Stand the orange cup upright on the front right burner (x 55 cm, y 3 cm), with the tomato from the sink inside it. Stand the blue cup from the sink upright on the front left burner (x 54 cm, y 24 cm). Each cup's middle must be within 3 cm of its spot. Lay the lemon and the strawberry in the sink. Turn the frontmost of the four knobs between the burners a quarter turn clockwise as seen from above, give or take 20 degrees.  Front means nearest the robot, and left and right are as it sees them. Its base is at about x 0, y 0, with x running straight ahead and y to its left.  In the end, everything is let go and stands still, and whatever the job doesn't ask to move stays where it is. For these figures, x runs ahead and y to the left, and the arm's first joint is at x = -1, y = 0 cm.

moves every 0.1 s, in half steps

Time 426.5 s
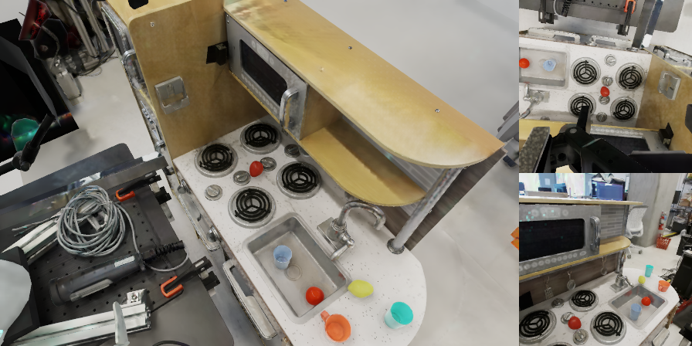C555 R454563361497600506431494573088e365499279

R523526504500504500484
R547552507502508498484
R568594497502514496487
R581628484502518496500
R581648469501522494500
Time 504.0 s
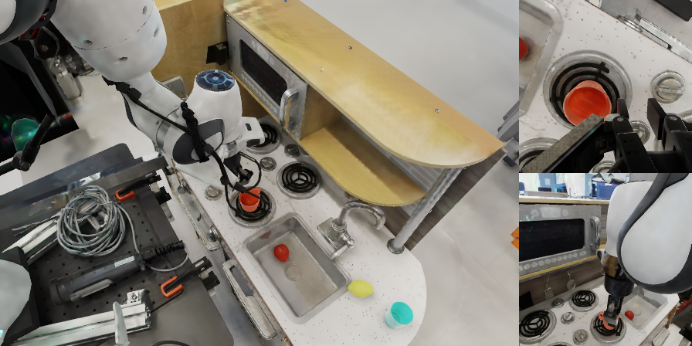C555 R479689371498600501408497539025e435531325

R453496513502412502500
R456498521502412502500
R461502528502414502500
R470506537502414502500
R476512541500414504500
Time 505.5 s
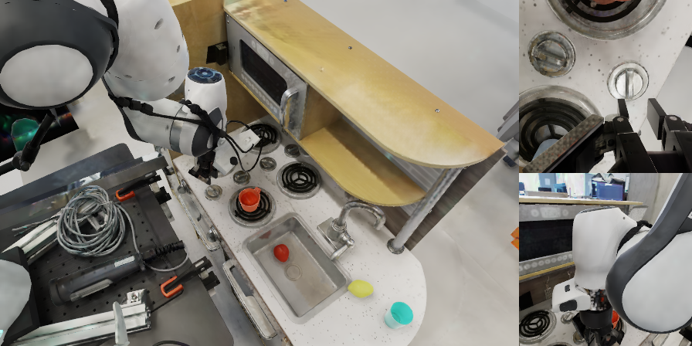C555 R467700384493600497445494417025e444542323

R506498497
R506498497
R506498497
R506498497
R506498497
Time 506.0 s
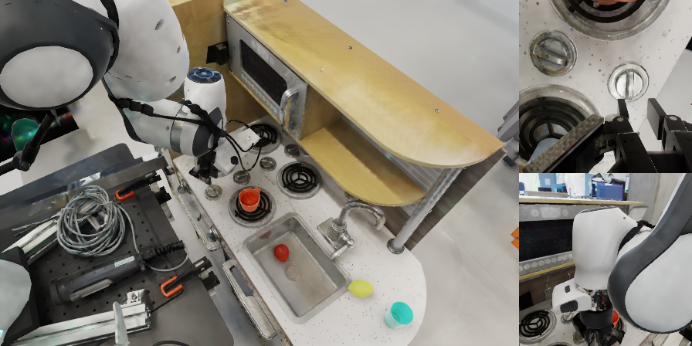C555 R467699384494600497447494415025e444542323

R506498497
R504498500
hold
hold
hold
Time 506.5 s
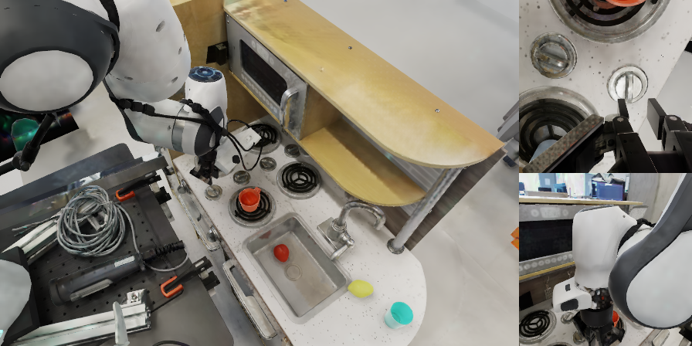C555 R467699383494600496447493416025e445542322

hold
hold
hold
R505520508
R512538515
R510550515
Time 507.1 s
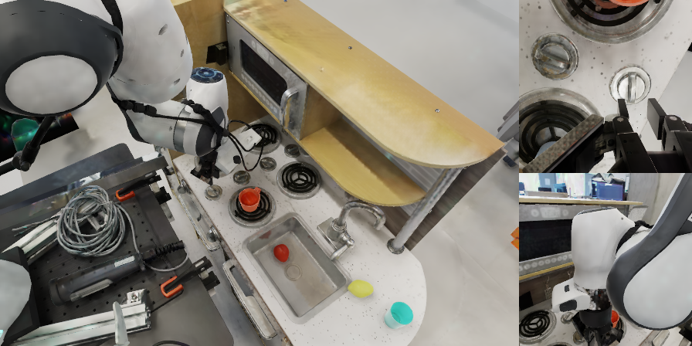C555 R468701384494600496446493416025e446544323

R507558511
R505556506
R502548502
R502538500
R502528500
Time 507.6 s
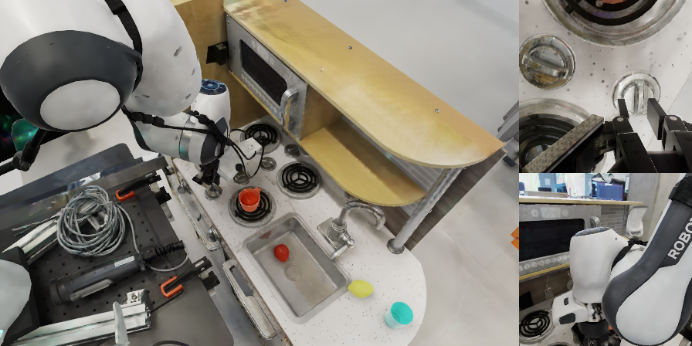C555 R467709384493600495446491416025e448550325

R500518496
R495512494
R498506496
R498504498
hold
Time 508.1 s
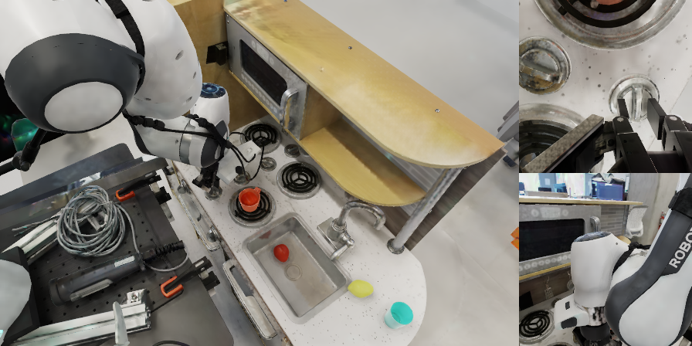C555 R467710383493600494446491416025e448552326

hold
hold
R496500498
R496498498502500500474
R498498498500500500474
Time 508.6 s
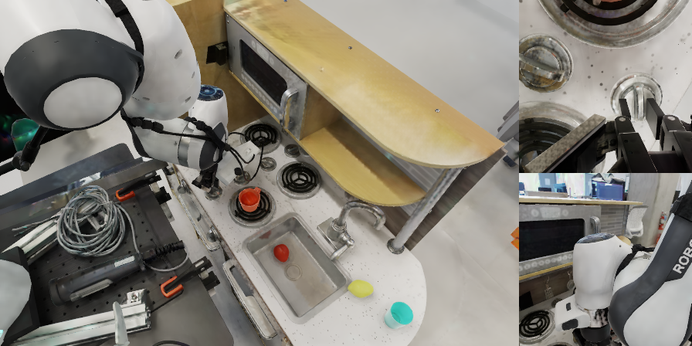C555 R467711384494600496447493416018e447552326

R498498496500502500478
R500496498500502500487
R502492500500502500491
R502492500500500500491
R502492500500500500491
R502492500
R502492500
R502492500
R502492500
R502492500500520498491
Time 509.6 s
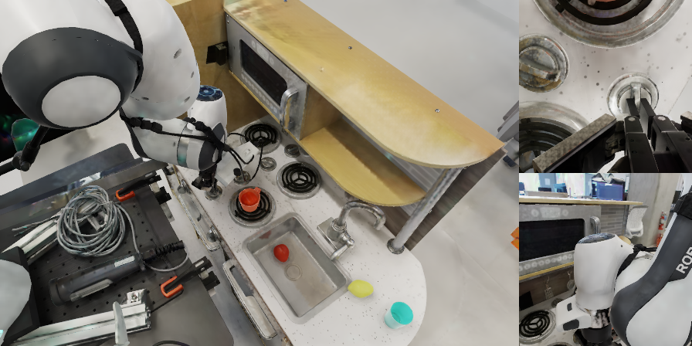C555 R466711383494600496446493416009e447551327

R502492500498540498491
R504494500496572496491
R504494500494596497491
R504494500491612495491
R504494500491618495491
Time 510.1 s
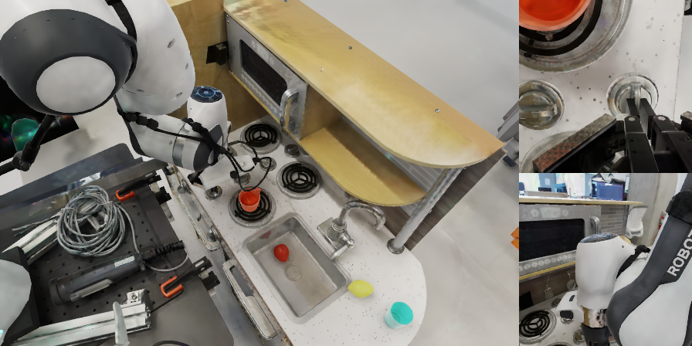C555 R467711383493600497412493454009e445550330

R504494498491622495491
R504494498491622495491
R504494496491620495491
R502494496491616495491
R502494496494598497491
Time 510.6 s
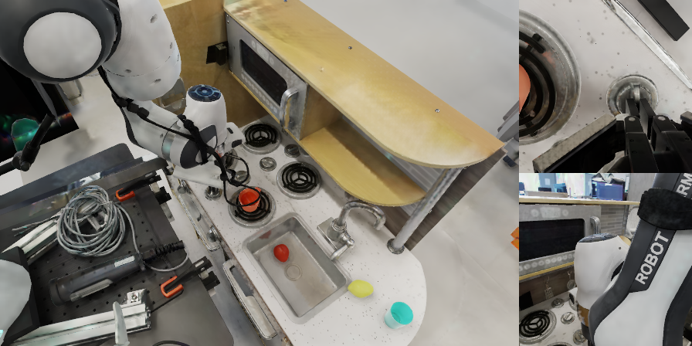C555 R467711383494600497404495527009e439548337

R502494496494582497491
R502494496496560498491
R500494496496542498491
R499496494498524498491
R497496494498514500491
